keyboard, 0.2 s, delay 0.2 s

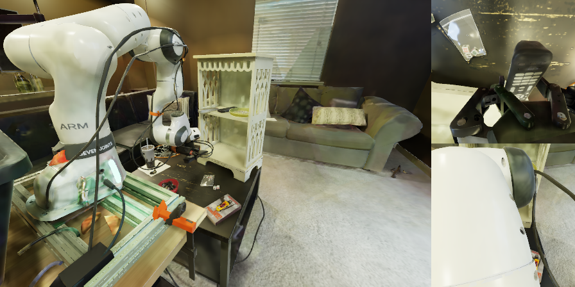R -152 525 971, 12 92 38, -92 -4 39, 56. Camera 674, 0 41 91, 100 0 0

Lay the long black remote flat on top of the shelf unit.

> a12 r11 s16 k1 q2 x39
